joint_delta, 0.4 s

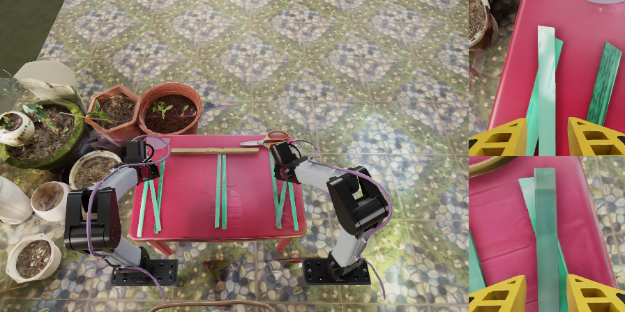R joints 27 106 56 -19 17 37, 355 -184 15, 42 -11 -90, -24 -97 1, 25. L joints 3 94 46 -16 -6 -12, 352 343 39, 43 12 -89, 28 -96 0, 25. Camera -92 9 995, 47 1 -88, -1 -100 -1

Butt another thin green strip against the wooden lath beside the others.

R501505499503500500501 L504510486538507507501
